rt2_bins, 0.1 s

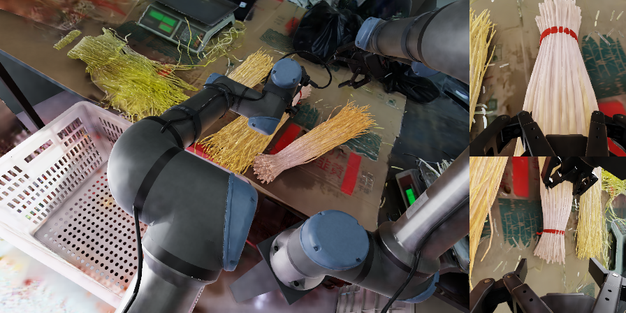R 445 -722 162, 43 42 -80, 70 40 59, 87. L 467 -554 36, 29 -45 -85, -90 -42 -9, 64. Camera 9 1 690, 42 -38 -83, -46 -87 17

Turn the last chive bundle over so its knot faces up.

0 131 129 128 128 128 128 0 128 128 130 127 128 128 187
